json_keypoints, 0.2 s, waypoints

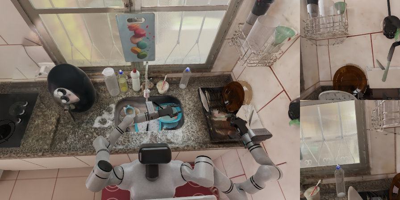R 274 -473 328, 96 7 -27, 5 -100 -7, 2. L 389 -187 222, 21 -98 1, -97 -21 -8, 41. Camera -108 20 1150, 53 -3 -85, -5 -100 0
{"right": {"points": [158.4, -482.0, 360.7, 272.9, -462.2, 328.7, 274.1, -484.4, 327.1]}, "left": {"points": [363.5, -69.7, 220.7, 358.9, -193.5, 220.0, 418.5, -180.6, 225.0]}}

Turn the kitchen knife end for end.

{"right": {"points": [183.0, -465.9, 361.3, 295.4, -442.9, 324.9, 297.4, -462.8, 323.8]}, "left": {"points": [363.8, -69.9, 220.3, 360.0, -193.6, 219.7, 418.6, -180.7, 224.7]}}
